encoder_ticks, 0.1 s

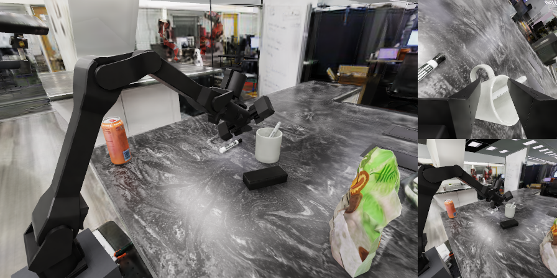R joints -6 120 84 5 2 -45, 586 -66 113, 84 -12 -53, 28 -74 61, 37. Camera 10 -374 388, 66 60 -45, 66 -75 -4
1983,3416,3003,2099,2073,1537,37

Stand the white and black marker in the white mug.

1997,3417,2996,2088,2085,1384,38
